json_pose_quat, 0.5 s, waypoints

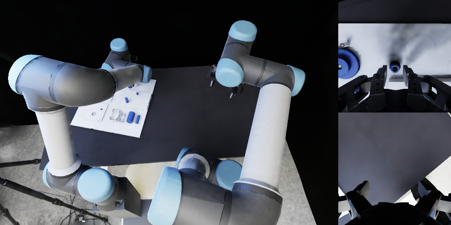R 323 -254 313, 0 0 -100, -69 -73 0, 85. L 590 177 43, -1 0 -100, -26 -97 0, 29. Camera -166 -8 1007, 49 -3 -87, -6 -100 0
{"right": {"position": [0.323, -0.254, 0.313], "rotation": [0.002, 0.929, -0.371, -0.001], "gripper": 0.085}, "left": {"position": [0.590, 0.177, 0.043], "rotation": [0.001, -0.992, 0.129, 0.003], "gripper": 0.029}}

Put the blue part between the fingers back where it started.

{"left": {"position": [0.615, 0.250, 0.060], "rotation": [0.002, -0.992, 0.130, -0.001], "gripper": 0.050}}
